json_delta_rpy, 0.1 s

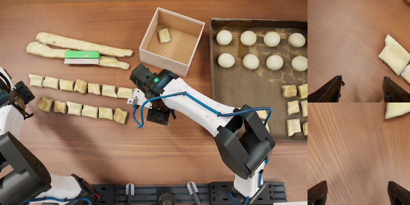R 268 1 70, 1 -3 -100, 96 -29 2, 67. L 336 490 81, 50 36 -78, 58 -81 0, 45. Camera 38 27 919, 29 0 -96, -2 -100 -1

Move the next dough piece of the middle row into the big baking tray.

{"right": {"position": {"x": -0.6, "y": 14.0, "z": -2.6}, "rotation": {"roll": 0.0, "pitch": 0.5, "yaw": -0.4}, "grip": 0.73}, "left": {"grip": 0.48}}
